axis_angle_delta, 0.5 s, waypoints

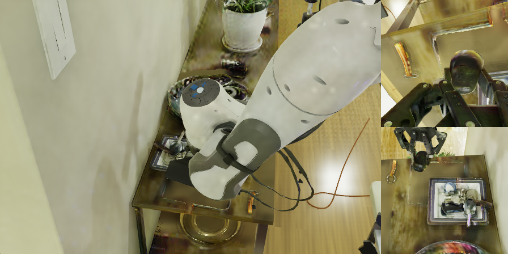R 510 -228 63, -8 -32 -94, 96 -27 1, 40. Camera 448 501 803, 13 -77 -62, -99 -17 0

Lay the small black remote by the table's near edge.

position: -9.4 -18.0 -0.1; rotation: 0.07 0.01 1.00 14.2; gripper: 0.0
